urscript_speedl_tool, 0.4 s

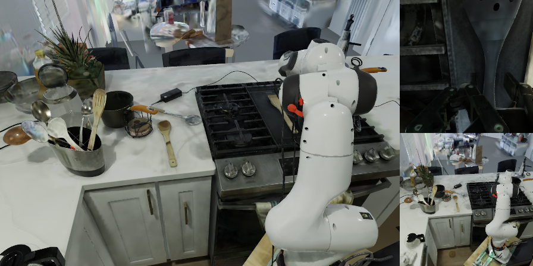R 465 706 1018, -1 99 12, -100 1 -10, 38. Camera 756, 0 65 76, 100 0 0

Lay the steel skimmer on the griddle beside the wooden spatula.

speedl(in_tool([-0.007, 0.038, -0.098, -0.01, 0.00, -0.05]), a=5)
rq_move(143)
